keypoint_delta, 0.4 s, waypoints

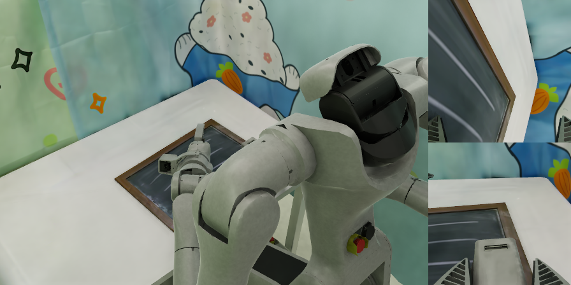R 133 892 958, -52 47 72, 81 0 58, 64. L -39 894 969, 5 44 89, 2 -90 44, 118. Camera 961, 0 67 74, 100 0 0

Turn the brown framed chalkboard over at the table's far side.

R500500500523500516478500483 L494505443463498501480505496
